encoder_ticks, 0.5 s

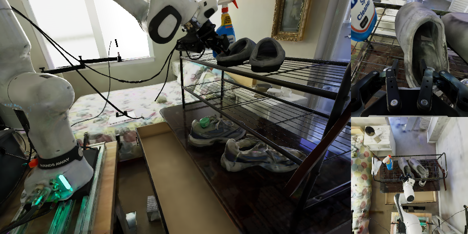R joints 52 -7 -41 -135 11 180 -17, 654 111 361, 73 22 -64, 27 -96 -2, 45. Camera 280 -556 444, 20 88 -44, 96 -26 -9
2641,1964,1581,514,2170,4092,1860,45

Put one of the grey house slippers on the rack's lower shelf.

2693,1991,1535,537,2217,4090,1821,5
